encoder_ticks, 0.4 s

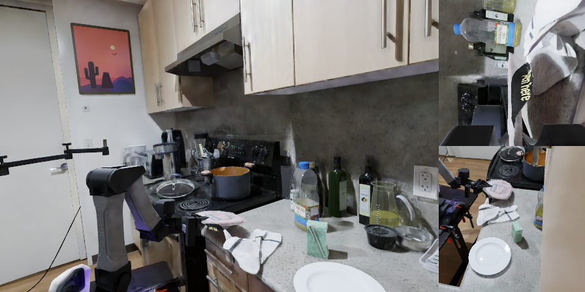R joints 40 94 25 58 39 91, 361 207 80, 99 0 -16, -16 -12 -98, 13. Camera 40 -670 479, 41 90 -11, 90 -42 -7
2501,3121,2328,2707,2494,3081,13

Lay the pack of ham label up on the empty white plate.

2501,3080,2350,2690,2503,3083,0
